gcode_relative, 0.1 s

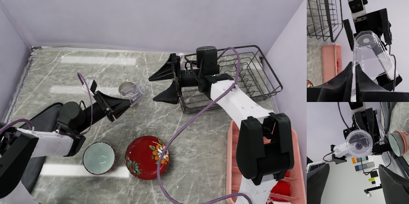R 395 -40 235, 0 99 -17, -22 -17 -96, 87. L 364 46 191, 64 -77 7, -3 6 100, 7. Camera 4 -38 827, 49 0 -87, 3 -100 2

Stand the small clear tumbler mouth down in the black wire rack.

T1 G91 G1 X-1.2 Y9.4 Z-2.6 A-0.3 B0.1 C0.0 S86.8
T2 G91 G1 X0.0 Y0.0 Z0.4 A0.0 B0.0 C0.0 S0.0
